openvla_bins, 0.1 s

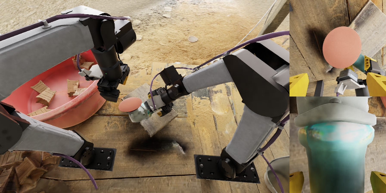R 50 44 662, -51 41 76, -48 -86 14, 74. L -94 -23 482, 5 54 84, 27 -82 51, 65. Camera 751, -4 -57 -82

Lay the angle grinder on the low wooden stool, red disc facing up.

128 128 128 128 128 128 91 128 128 128 128 129 128 178
